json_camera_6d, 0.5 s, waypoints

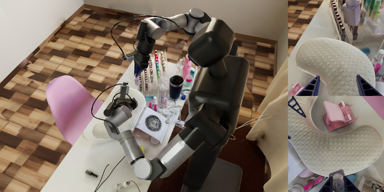R -47 -120 1322, -34 79 50, -49 -61 62, 16. L -84 12 1295, 14 -37 92, 99 11 -10, 49. Camera 1217, 0 -64 -76
{"right": {"position": [-0.047, -0.120, 1.322], "rotation": [-0.799, 0.033, -0.600, -0.493, -0.606, 0.624], "gripper": 0.016}, "left": {"position": [-0.084, 0.012, 1.295], "rotation": [0.062, -0.924, -0.378, 0.989, 0.109, -0.104], "gripper": 0.049}}

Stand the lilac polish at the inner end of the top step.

{"right": {"position": [0.028, -0.160, 1.350], "rotation": [-0.935, -0.350, 0.051, 0.297, -0.700, 0.650], "gripper": 0.009}, "left": {"position": [-0.033, 0.142, 1.244], "rotation": [-0.133, -0.925, -0.357, 0.967, -0.201, 0.159], "gripper": 0.050}}
